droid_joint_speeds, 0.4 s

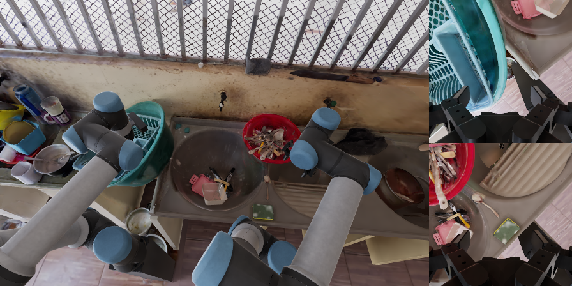R joints -212 -116 116 -89 -90 17, 325 -353 294, -3 2 -100, -76 -65 2, 85. L joints -205 -116 116 -88 -89 17, 326 304 297, -2 3 -100, -67 -74 -1, 85. Camera -118 -49 1072, 56 2 -83, 8 -100 2

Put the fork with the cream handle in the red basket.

[-0.86, 0.00, 0.01, -0.01, 0.00, 0.00, 0.00, 0.00, 0.00, 0.00, 0.00, 0.00, 0.00, 0.00]
